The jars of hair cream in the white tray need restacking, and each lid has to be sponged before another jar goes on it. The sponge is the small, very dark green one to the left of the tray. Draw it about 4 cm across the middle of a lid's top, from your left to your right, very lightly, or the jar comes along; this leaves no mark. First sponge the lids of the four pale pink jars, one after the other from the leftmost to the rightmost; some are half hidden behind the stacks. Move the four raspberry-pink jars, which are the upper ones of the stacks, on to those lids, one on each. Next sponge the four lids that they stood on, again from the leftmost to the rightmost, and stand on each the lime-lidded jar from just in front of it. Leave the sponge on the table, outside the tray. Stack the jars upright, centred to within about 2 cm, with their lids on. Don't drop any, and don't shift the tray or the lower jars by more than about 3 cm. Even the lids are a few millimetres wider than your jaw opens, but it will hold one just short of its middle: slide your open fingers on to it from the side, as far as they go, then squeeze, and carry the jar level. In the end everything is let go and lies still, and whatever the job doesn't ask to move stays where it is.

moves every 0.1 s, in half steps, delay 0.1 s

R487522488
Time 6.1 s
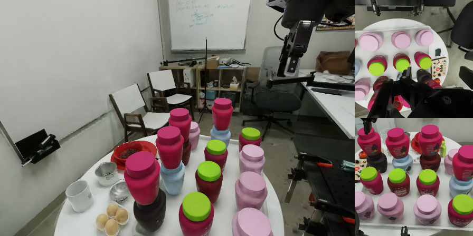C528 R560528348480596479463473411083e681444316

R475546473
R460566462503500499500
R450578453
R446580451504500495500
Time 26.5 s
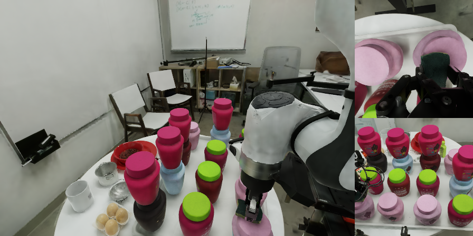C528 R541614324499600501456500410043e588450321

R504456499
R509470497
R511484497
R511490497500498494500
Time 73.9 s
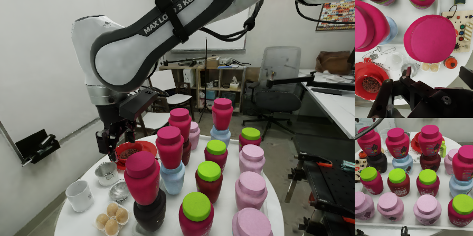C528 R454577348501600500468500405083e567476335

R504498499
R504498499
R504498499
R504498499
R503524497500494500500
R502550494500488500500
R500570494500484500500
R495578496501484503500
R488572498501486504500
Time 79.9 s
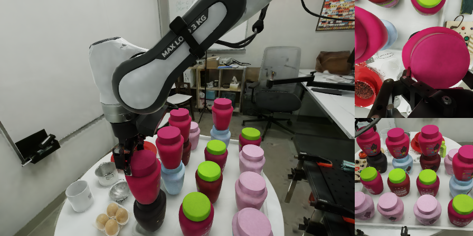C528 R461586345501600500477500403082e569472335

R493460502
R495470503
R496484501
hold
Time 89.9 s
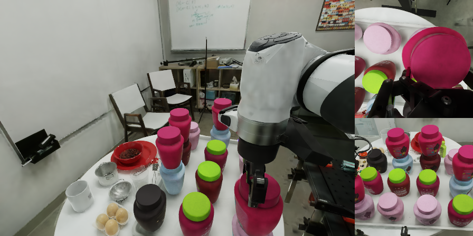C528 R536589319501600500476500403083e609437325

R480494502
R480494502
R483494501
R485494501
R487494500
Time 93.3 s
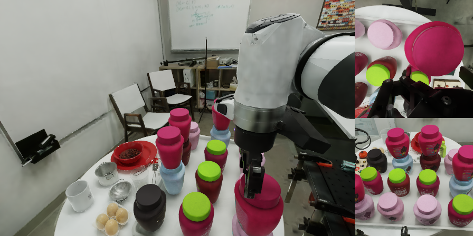C528 R532578321499600501477500403083e616435325

R442468557
R433486567499504497500
R427498571499504497500
R423504572497504495500
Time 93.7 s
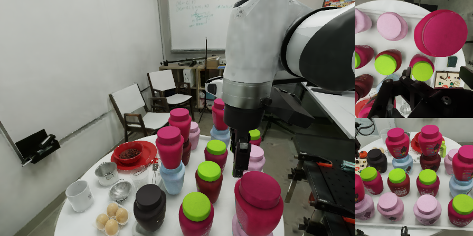C528 R525573330498600501476500403083e617435327

R421510571497504495500
R417512570497504495500
R417514570
R415514569499504497500
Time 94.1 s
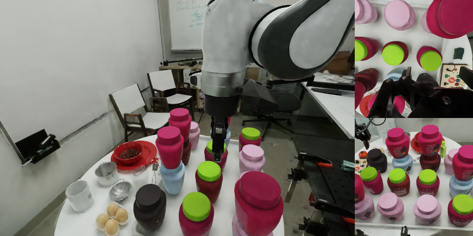C528 R517572340499600500475500403083e612437329

R415516569
R416516572499504496500
R416518572499504496500
R414520573499506496500
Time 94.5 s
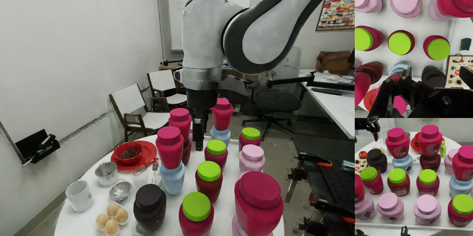C528 R508571350499600501473500404083e604440332

R414522573499504497500
R414524573499504497500
R414526573
R414526573499504497500
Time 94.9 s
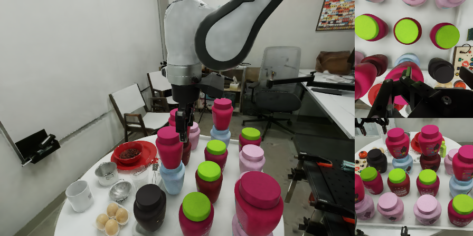C528 R498571361499600500471500404083e597444336

R414528573
R413530575499504496500
R413532575499504496500
R417532570
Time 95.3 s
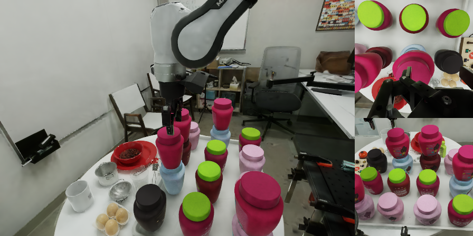C528 R488572372499600500469500405083e589451340

R430532553
R439530546
R445528539499502497500
R451526535
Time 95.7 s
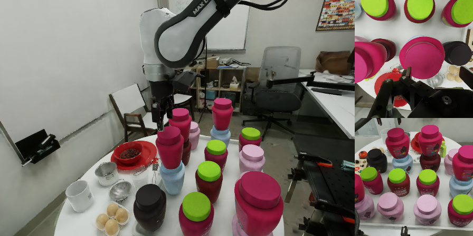C528 R482573378500600500469500405083e584456343

R454524532
R460526527
R466524523
R469524519
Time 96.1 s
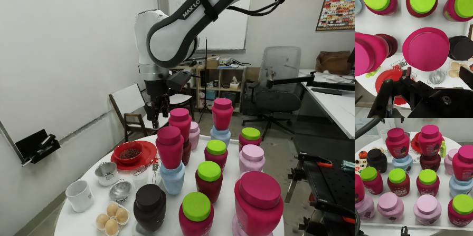C528 R478573382500600499468499405083e581460345

R471524518
R471524520
R471524520
R476524515
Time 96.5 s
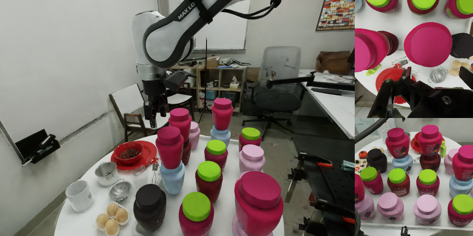C528 R476574384500600499468499405083e579462346

R480524510
R483522507
R486522506
R486520504
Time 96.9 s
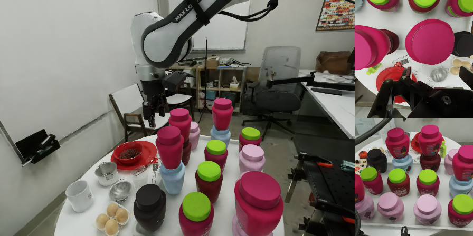C528 R475574385500600499468499405083e578463347

R486520504
R489514503
R494508500
hold
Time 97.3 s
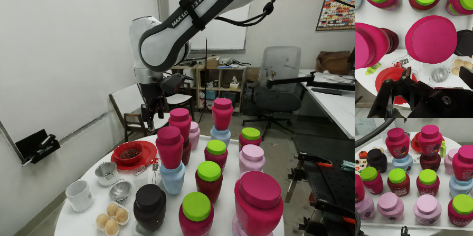C528 R473577385501600499468499405083e577465347

R501496498
R503494499
R504496499
R504496499
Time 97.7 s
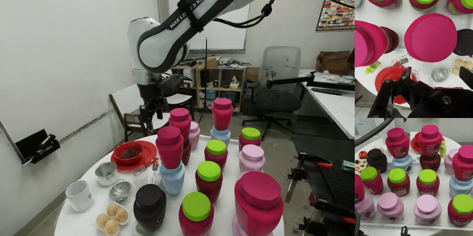C528 R473577385501600500468500405083e576466346

R504498499
R504498499
R505498497
R505498497
R505498497
R503522490500488500500
R504546482500476500500
R502566482500470500500
R494576486501470503500
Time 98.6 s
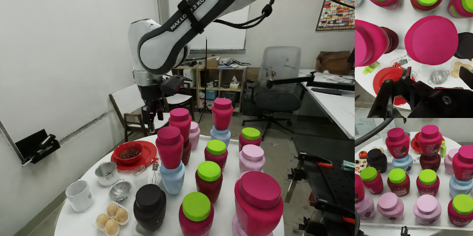C528 R475581383503600499477499403083e575467346

R488574492503474505500
R490558499503482505500
R493538502503488505500
R501520503505492506500
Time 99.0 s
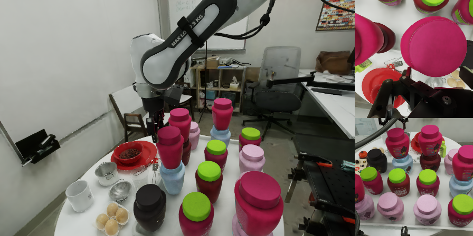C528 R475588382503600498484499401083e574469347

R508508502505494506500
R512502502505496506500
R516498501503496505500
R514494502503496505500
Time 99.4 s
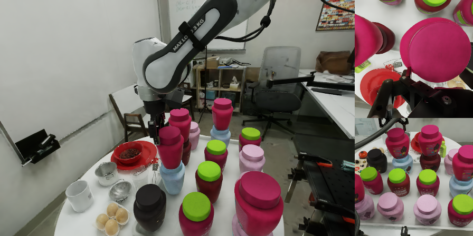C528 R477590382502600498485499401083e574469347

R510494503503496505500
R507496504503496505500
R505498504503496505500
R503500503503496505500
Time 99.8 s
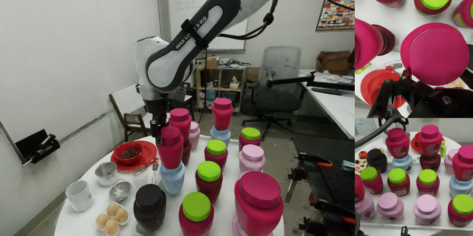C528 R478589382503600498485499401083e575467346

R503500503503496505500
R503500503503496505500
R503500503503498505500
R504500501503498505500
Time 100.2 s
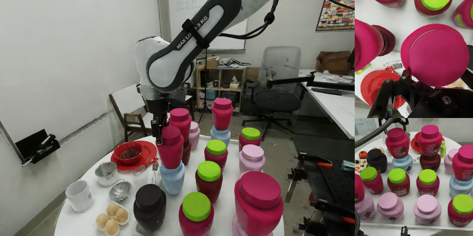C528 R479589382502600498485499401083e575467346

R504500501503498505500
R504500501503498505500
R506500502503498505500
R506500502
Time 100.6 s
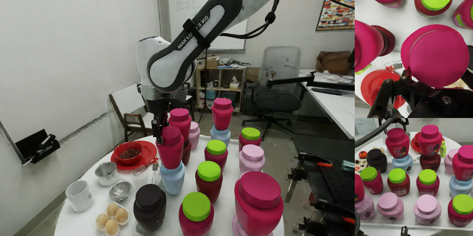C528 R479589382502600498485499401083e576467346

R506500502
R506500502
R506500502
R504500501
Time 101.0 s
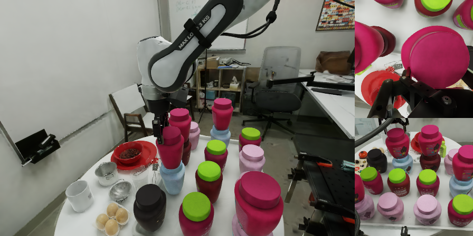C528 R480589382502600498485499401083e576466346

hold
hold
hold
hold
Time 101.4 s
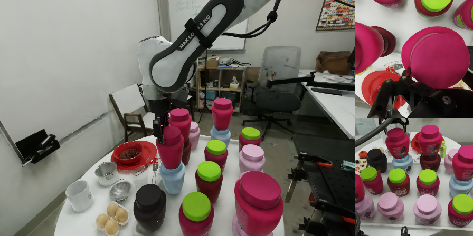C528 R480589382501600499485499401083e576466347

hold
hold
hold
hold
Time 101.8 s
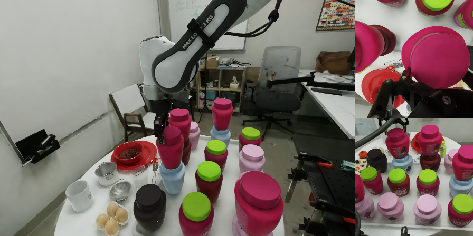C528 R480589382500600499487499401083e577465347

hold
hold
R500500500501500498460
R500500500501500498460
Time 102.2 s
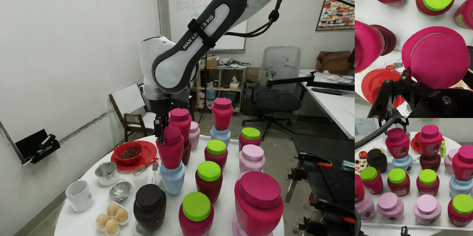C528 R480589382500600500487500401082e577465347

R500500500501500498460
R502500501501500498460
R502500501501500498460
hold
R502486501
R502474501
R502458501
R500444500
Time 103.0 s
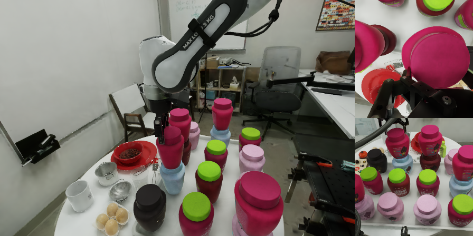C528 R480589382501600500487500401082e577465347

R498444499
R496446501
R491448501
R491450501
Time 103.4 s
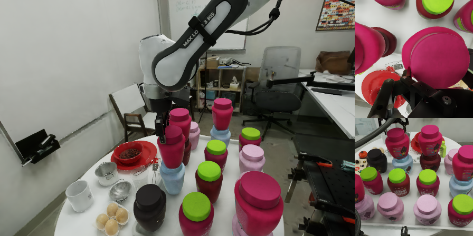C528 R481588382502600499487500401082e578464347

R491452501
R491452501
R491456501
R493468502
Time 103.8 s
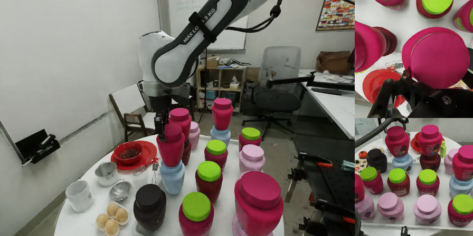C528 R481583382501600500487500401081e579463346

R496484501
hold
R498510499
R498514499
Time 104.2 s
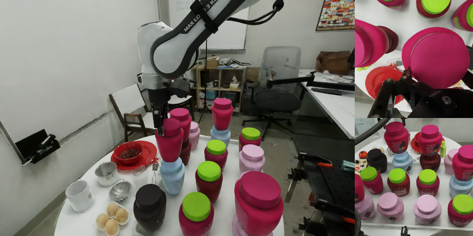C528 R481580382501600500487500401081e580461346

R498512499
R496510501
R495508503
R492504504
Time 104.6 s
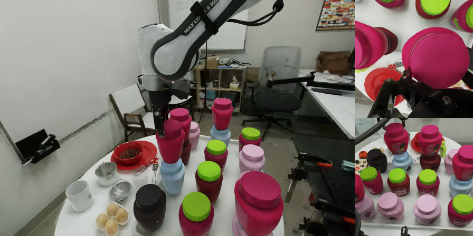C528 R481581381501600500487500401081e580461346

R492502504
R491500503
R491498503
R491500503
R493500502
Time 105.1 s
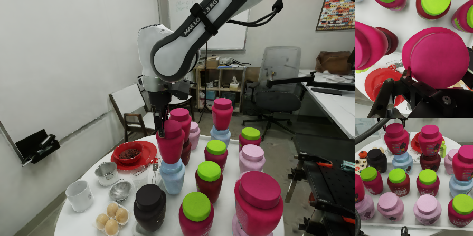C528 R481581382501600500487500401081e579462346

R496502501
hold
hold
hold
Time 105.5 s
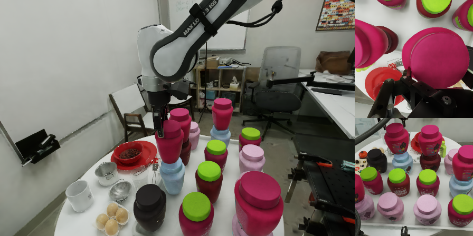C528 R480582382501600500487500401081e579462346

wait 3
R519498492
R539498483
R565498473
R591496464
R608490457
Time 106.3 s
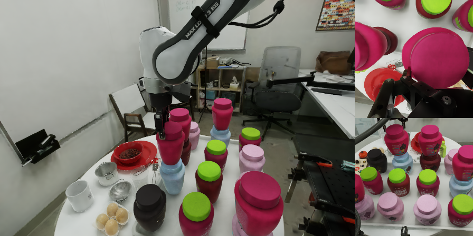C528 R483584380500600500487500401081e581460345

R618482454
R623478451
R625478452
R625478450
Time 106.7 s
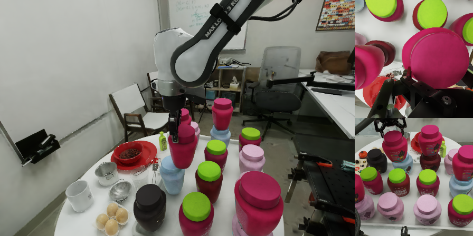C528 R497584375501600500487500401081e588452343

R623480449
R623480451
R621480450
R620480452
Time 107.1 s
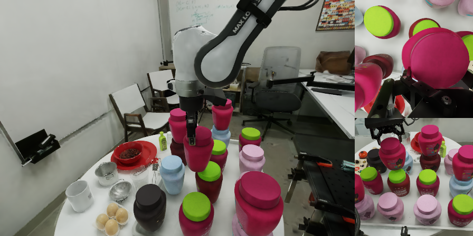C528 R511584370501600499487500401081e596446340

R618480452
R618480452
R616480451
R616480451
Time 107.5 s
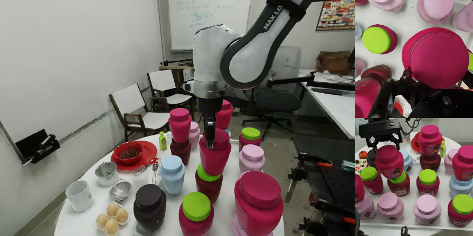C528 R525584364502600499486499401081e605440337

R616478453
R616478453
R613478456
R589480465
